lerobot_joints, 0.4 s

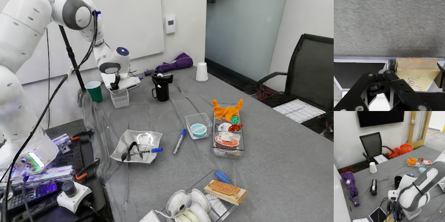R joints 21 47 23 -111 37 165 -101, 446 474 24, -8 47 -88, -99 -16 1, 51. Camera 252 -727 635, 33 75 -57, 89 -44 -7
{"j1.pos": 20.8, "j2.pos": 46.9, "j3.pos": 23.3, "j4.pos": -110.9, "j5.pos": 37.2, "j6.pos": 165.2, "j7.pos": -100.8, "grip.pos": 61}

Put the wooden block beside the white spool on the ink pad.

{"j1.pos": 20.9, "j2.pos": 46.9, "j3.pos": 23.2, "j4.pos": -110.8, "j5.pos": 37.2, "j6.pos": 165.2, "j7.pos": -101.0, "grip.pos": 82}
